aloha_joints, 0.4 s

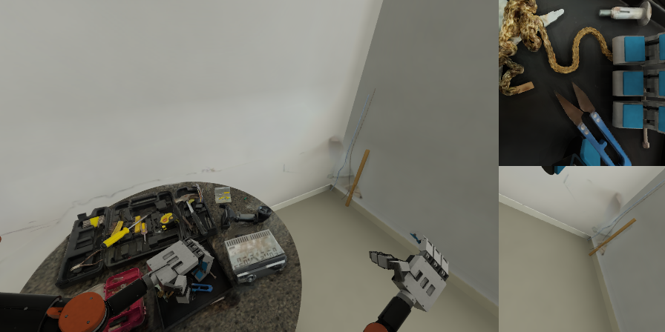R joints 114 -88 22 30 -64 -105 -10, 561 -507 45, 70 11 -71, -12 99 3, 142, tips -101 -34 150, -164 -200 127, -135 -219 125, -105 -237 123. L joints -138 -67 11 94 56 -43 69, 470 177 12, -1 2 -100, 98 -18 -2, 26, tips -99 68 134, -93 105 129, -66 120 127, -39 132 120. Torso joints 500. Base. Camera 122 -1 719, 83 0 -55, 0 -100 0
[-2.406, -1.175, 0.196, 1.641, 0.973, -0.758, 1.210, 0.18, -0.099, 0.068, 0.134, -0.093, 0.105, 0.129, -0.066, 0.120, 0.127, -0.039, 0.132, 0.120, 1.994, -1.537, 0.376, 0.527, -1.113, -1.828, -0.174, 1.00, -0.101, -0.034, 0.150, -0.164, -0.200, 0.127, -0.135, -0.219, 0.125, -0.105, -0.237, 0.123, 0.500, 0.000, 0.000, 0.000]

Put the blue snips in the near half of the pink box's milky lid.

[-2.415, -1.191, 0.234, 1.623, 0.987, -0.785, 1.178, 0.13, -0.099, 0.068, 0.134, -0.089, 0.100, 0.125, -0.062, 0.113, 0.122, -0.035, 0.126, 0.115, 1.994, -1.537, 0.376, 0.527, -1.113, -1.828, -0.174, 1.00, -0.102, -0.034, 0.149, -0.164, -0.200, 0.127, -0.135, -0.219, 0.125, -0.105, -0.237, 0.123, 0.500, 0.000, 0.000, 0.000]
